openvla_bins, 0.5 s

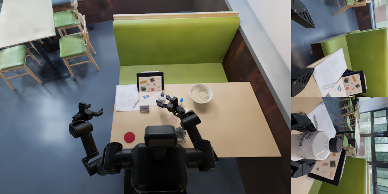R 119 12 1390, -62 -41 67, 74 -58 34, 66. L -397 80 1371, 29 -35 89, 94 28 -20, 108. Camera 1343, -2 -52 -85

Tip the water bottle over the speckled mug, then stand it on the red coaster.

146 141 107 149 146 106 62 128 128 128 128 128 128 255
